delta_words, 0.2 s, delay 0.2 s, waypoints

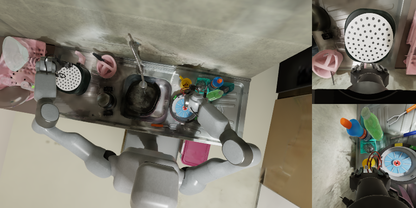R 223 1296 219, 6 90 43, -13 44 -89, 35. L -603 1342 398, 7 94 32, -98 1 20, 35. Camera 1490, 0 100 9, 100 0 0

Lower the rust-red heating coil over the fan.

R left 6 down 3 near 41 tipaway 0 L left 6 down 2 near 30 tipaway 1 tipleft 1 open 1
